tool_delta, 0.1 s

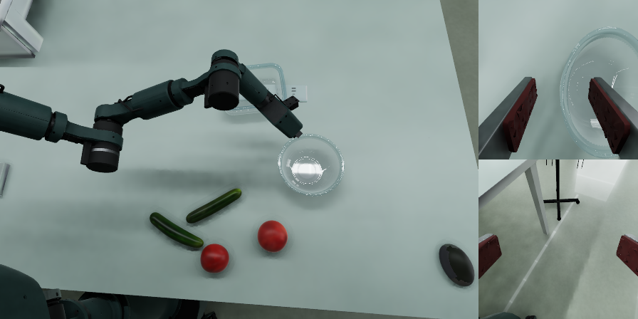R 57 655 -381, 71 62 34, 41 2 -91, 86. L 96 662 313, 54 84 -9, 47 -39 -79, 37. Camera 762, -6 94 33, 100 6 0

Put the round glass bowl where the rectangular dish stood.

R500500500500500500500 L499500505501500501501
